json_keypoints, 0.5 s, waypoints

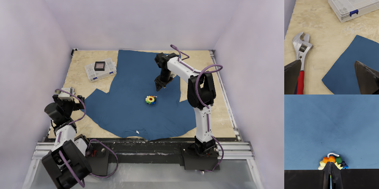R 363 -100 60, -1 -1 -100, -74 -68 1, 0. L 276 400 110, 96 4 -26, 2 -100 -6, 88. Camera -110 11 855, 48 0 -88, 0 -100 0
{"right": {"points": [364.6, -99.2, 179.9, 370.8, -93.1, 59.8, 356.1, -106.7, 60.0]}, "left": {"points": [160.1, 395.5, 140.9, 276.9, 345.8, 106.3, 274.8, 453.7, 113.1]}}

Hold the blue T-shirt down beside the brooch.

{"right": {"points": [364.3, -99.2, 179.7, 370.6, -93.2, 59.6, 355.8, -106.8, 59.9]}, "left": {"points": [162.9, 204.7, 163.7, 265.9, 136.5, 117.7, 281.6, 244.3, 122.2]}}
